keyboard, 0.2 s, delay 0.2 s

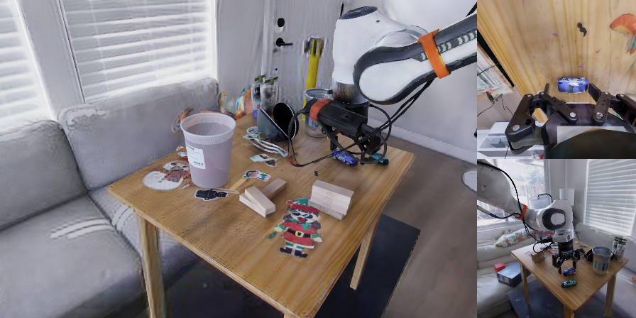R 282 415 699, 17 98 10, -62 2 78, 86. Camera 434, 1 52 85, 100 -1 0

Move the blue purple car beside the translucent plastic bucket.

-
